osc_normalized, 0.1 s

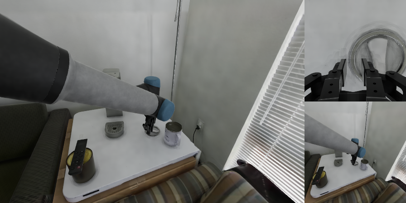R 821 -35 42, 0 1 -100, 99 12 0, 22. Camera 337 -334 521, 76 46 -46, 54 -84 4

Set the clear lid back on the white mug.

[-0.002, 0.000, -0.024, 0.000, 0.000, 0.000, 0.49]
